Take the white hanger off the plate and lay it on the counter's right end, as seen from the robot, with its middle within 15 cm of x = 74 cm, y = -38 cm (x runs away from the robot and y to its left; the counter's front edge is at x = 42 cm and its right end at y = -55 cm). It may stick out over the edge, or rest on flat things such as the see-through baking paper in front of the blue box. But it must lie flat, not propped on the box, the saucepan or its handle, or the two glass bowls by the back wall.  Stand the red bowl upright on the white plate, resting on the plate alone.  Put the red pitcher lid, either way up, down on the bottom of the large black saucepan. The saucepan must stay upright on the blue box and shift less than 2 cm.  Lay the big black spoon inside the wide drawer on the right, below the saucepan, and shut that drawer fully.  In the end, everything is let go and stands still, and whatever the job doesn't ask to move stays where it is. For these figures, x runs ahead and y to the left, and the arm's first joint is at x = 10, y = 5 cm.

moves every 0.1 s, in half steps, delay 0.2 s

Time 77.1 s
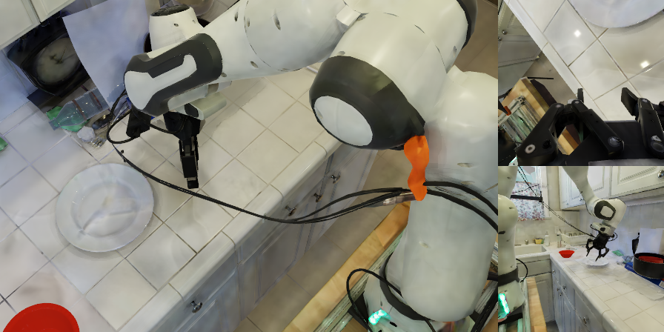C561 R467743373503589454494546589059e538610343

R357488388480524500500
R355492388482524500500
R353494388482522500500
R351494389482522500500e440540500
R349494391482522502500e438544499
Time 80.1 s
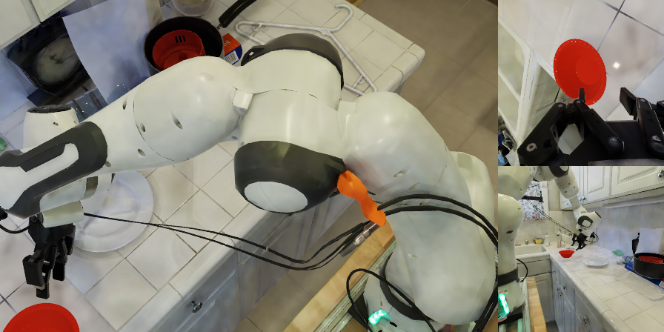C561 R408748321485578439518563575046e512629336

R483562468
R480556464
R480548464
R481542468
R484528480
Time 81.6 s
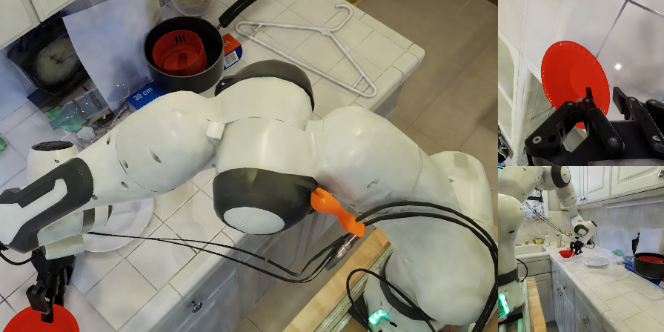C561 R405762314485577439519563575036e506637333

hold
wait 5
R504500500500500500464
R504500500500500500464
R504498500500500500468
R502498500500500500477
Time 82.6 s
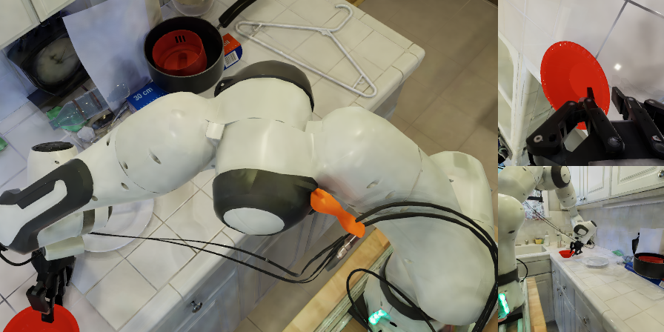C561 R406762313485578439519563575024e506637333

R502496500500500500486
R502496500500500500495
R502480500
R502464502
R507440513
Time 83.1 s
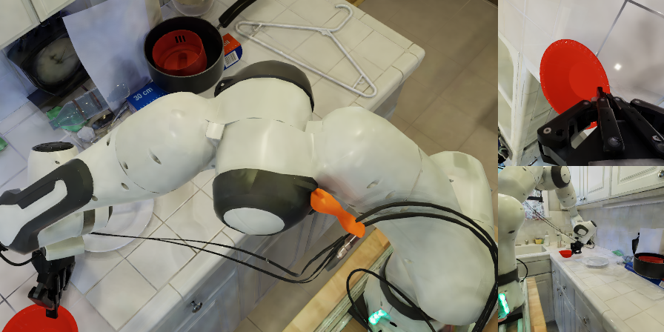C561 R406762313485578439519563575004e506636333

R511420525e533454492
R520418534e535452494
R526424537
R526446523
R523468509499498494497
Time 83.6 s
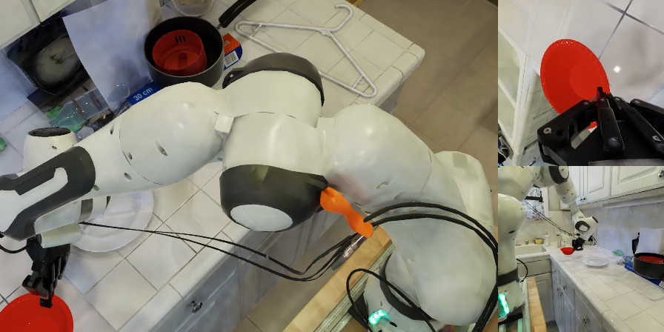C561 R405752318483578439517563576004e509632333

R520484498499498494497
R517492494499498494497
R515492494499498494497
R513490495499498494497
R510488497
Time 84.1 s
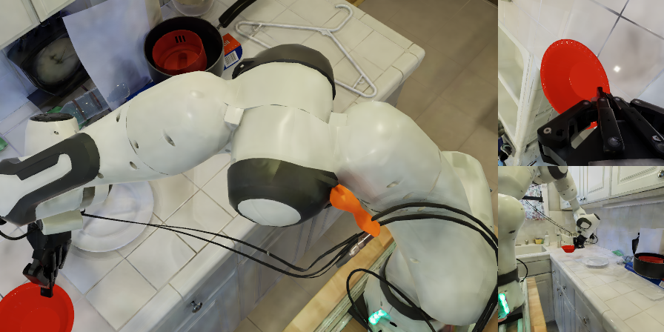C561 R406750320483577439518563575004e511630333

R508490499
R506494501
R504498500
hold
hold
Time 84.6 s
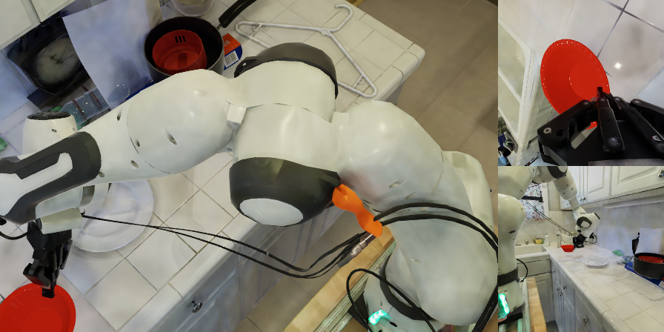C561 R407748319485577439518563575004e511629333

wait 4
R506500521502504500497
R514498542502510500497
R531496582502520502497
R544492611502528502497
R555488639500536504497
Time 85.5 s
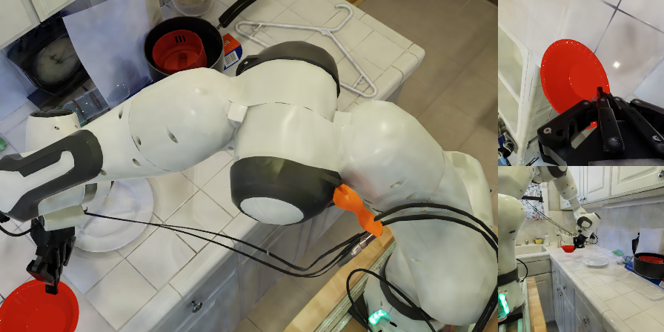C561 R410749324485579440521562576004e513627334

R562486654499540506497
R565484660501540508497
R565486658503540510497
R564486652503538510497
R561486647503538508497
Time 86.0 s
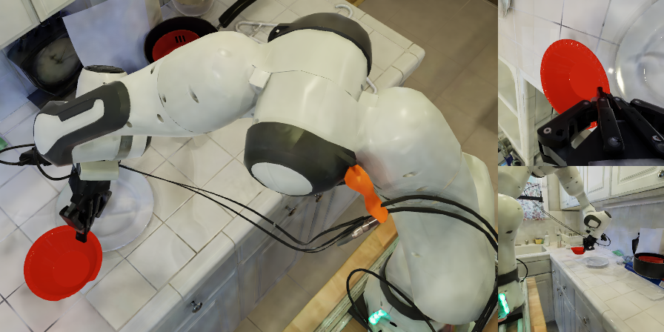C561 R421748354472580447540560569004e519622340

R552496630503534508497
R544504615503530508497
R529530584503522508497
R516552560503514508497
R502564534503508508497
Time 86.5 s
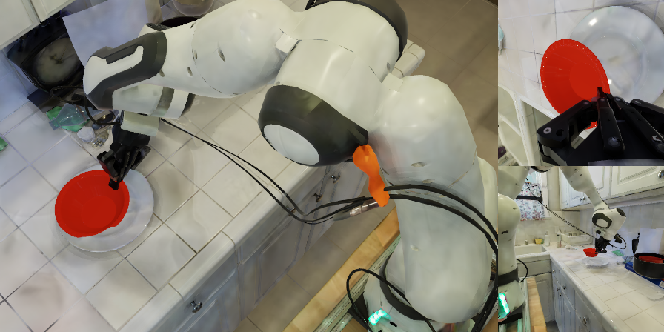C561 R433747379460580454554560559004e524620346

R492572519505504507497
R487566513505502507497
R483556510505500507497
R479536512503500506497
R476522514503500506497
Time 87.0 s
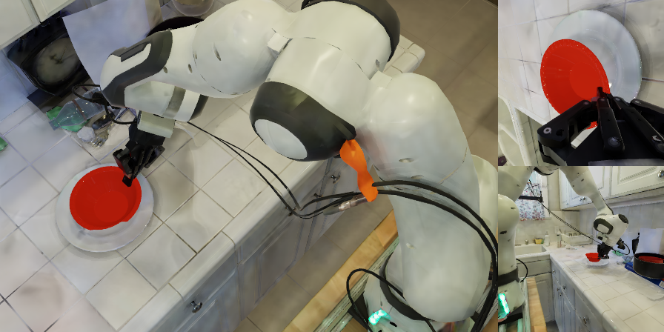C561 R436757381458580456555561557004e523622348

R474514515503500508497
R474510515505500509497
R474512515503500508497
R476512514503500508497
R481512512503500506497
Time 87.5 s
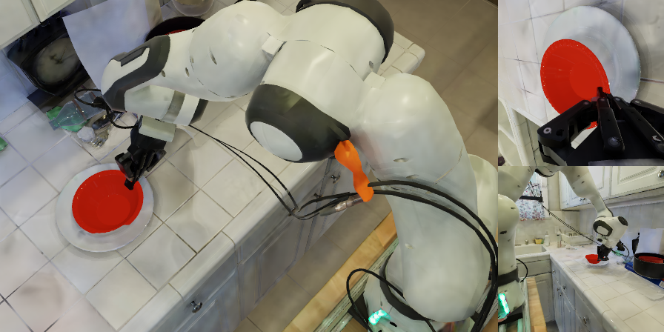C561 R436758381458580456555560558004e521624349

R487512511
R491508507
R496502502
hold
R500496498
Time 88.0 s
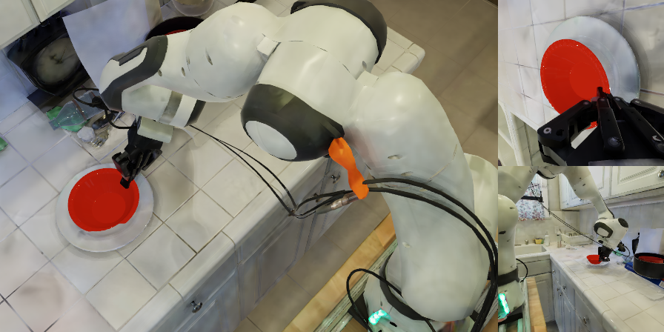C561 R433760383456579457553561558004e520625350

R502496498
R502496498
R502496498
R502496498
R502496498
R502496498
R502496498
R504496498500500500525
R504496498500500500525
R504496498500500500523
R504496498500500500514
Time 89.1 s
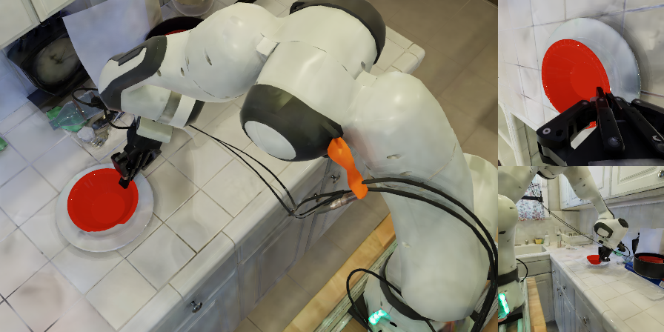C561 R433760383456579457553561559015e520625350

R515480508498500498505
R524462517
R537430528
R549402533
R548396525
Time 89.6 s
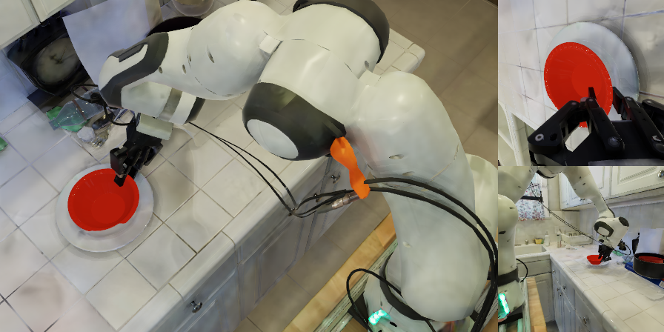C561 R433756386455579459553561559029e523623350

R543400515494500495500
R534436502494500495500
R525468491495500493500
R521496488495498493500
R519508488497498492500
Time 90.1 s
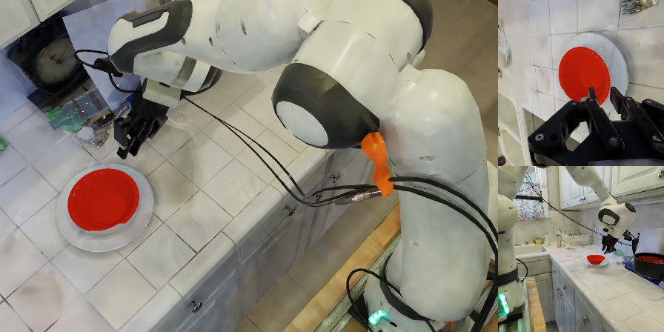C561 R437739391453578459552562559029e530616348

R517510492497498492500
R513506493497498492500
R509504495497500494500
R504500498
hold
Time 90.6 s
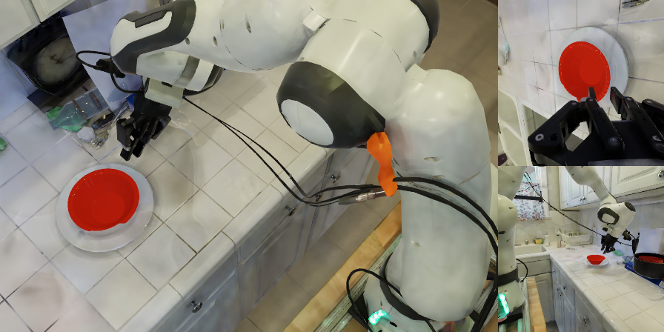C561 R439740389456579457553561558029e531615348

hold
hold
hold
hold
R505486490500498500540
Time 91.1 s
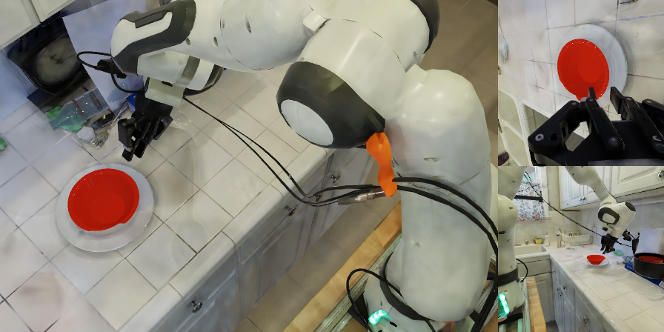C561 R440740389456579457554561558029e532615347

R514474479500500502540
R530452463500500502540
R546434445500500502540
R555426438500500500540
R557424436502502502531
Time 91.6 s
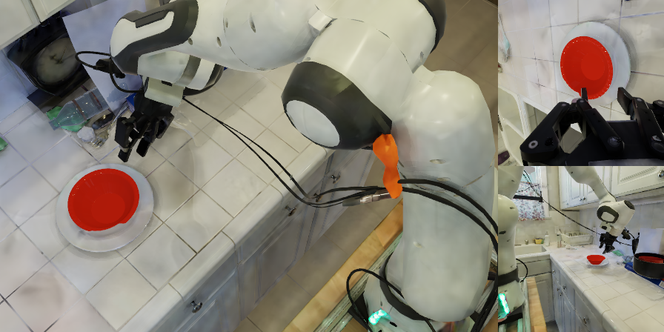C561 R441736386457579456554561558057e535613345

R552434443502502502523
R547448453502502502514
R538464466504502500506
R531478475
R522490486
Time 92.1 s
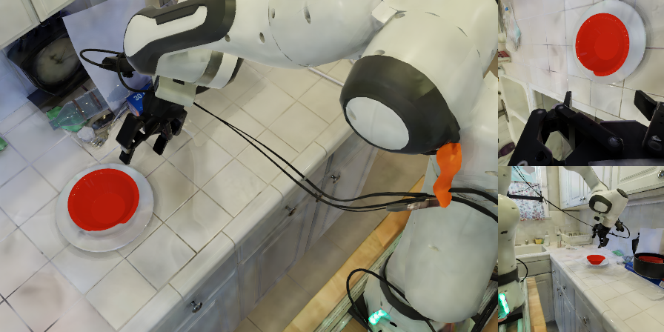C561 R448724377457578455553562558089e547605340

R513498493
R508502499
R506504503
R504504504
R504504504
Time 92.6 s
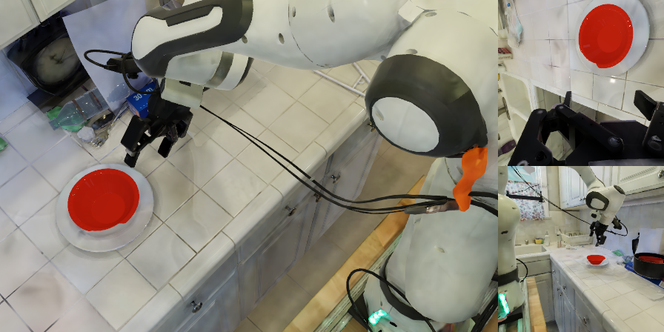C561 R451722374457578455553562558089e552603338

hold
hold
hold
hold
hold
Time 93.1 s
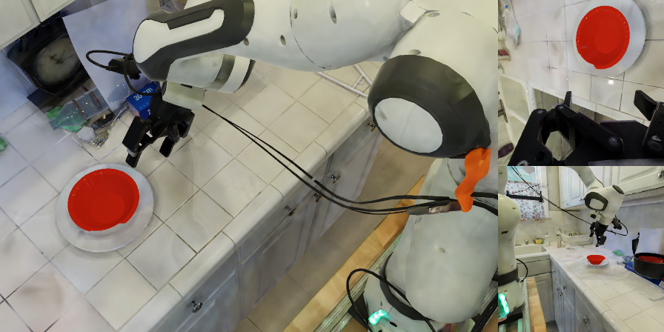C561 R451723375457579457554561558089e552603337

hold
hold
hold
hold
hold
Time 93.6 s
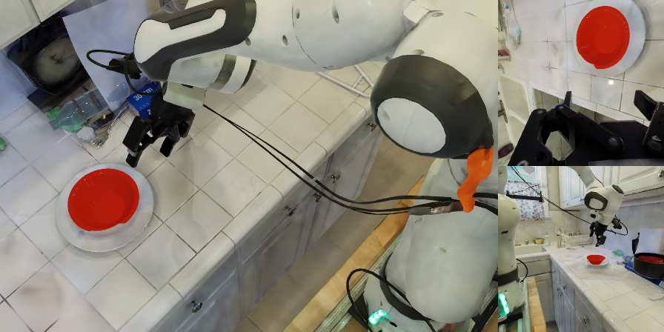C561 R451722375456579457554561558089e553603337

hold
hold
hold
hold
hold
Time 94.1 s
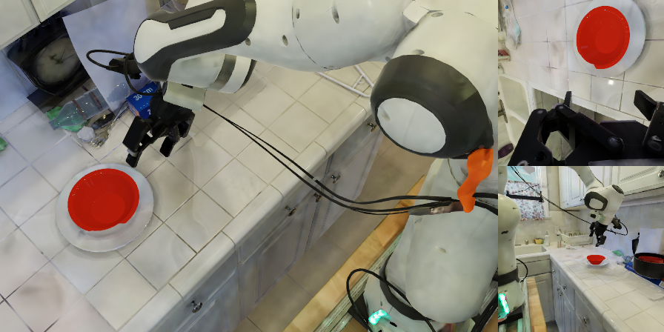C561 R451722375457579457554561559089e553603337

hold
hold
hold
hold
hold
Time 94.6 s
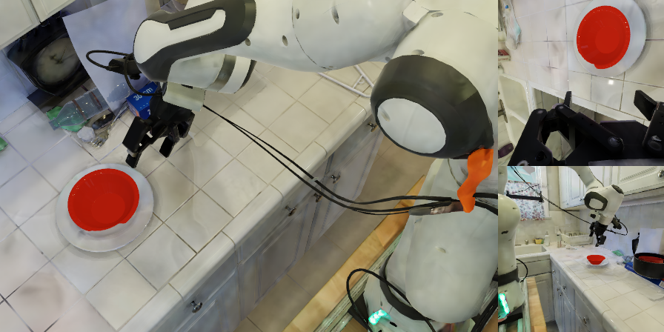C561 R451722375457579457553561559089e553603337

done
